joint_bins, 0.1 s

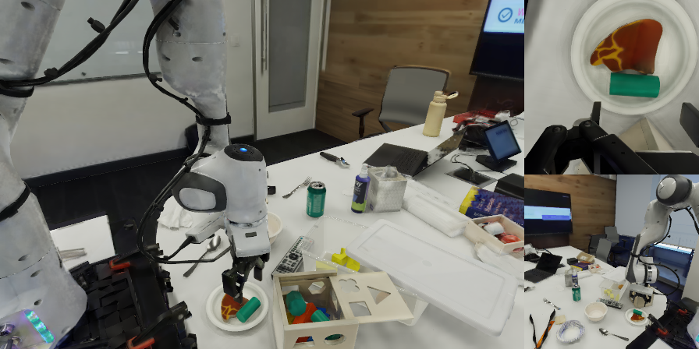R joints -2 33 3 -149 41 183 23, 380 -47 89, 1 1 -100, 90 43 1, 74. Camera 137 -514 651, 46 76 -45, 86 -51 0

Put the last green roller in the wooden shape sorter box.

128 128 128 128 128 128 128 212
